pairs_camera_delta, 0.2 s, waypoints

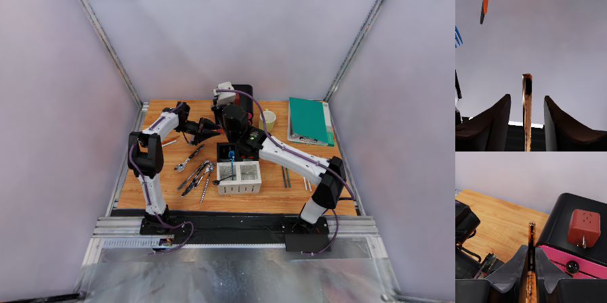R -34 -177 770, -34 -78 52, 94 -32 13, 5. L -43 -91 909, 94 26 22, 12 -86 50, 29. Camera 943, -2 -52 -86

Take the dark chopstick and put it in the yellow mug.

R: position x=+5 y=-5 z=+0 rotation rx=+0.3 ry=-0.2 rz=+0.2 grip=-5 | L: position x=-25 y=-4 z=-4 rotation rx=+1.2 ry=-0.1 rz=+0.4 grip=+1
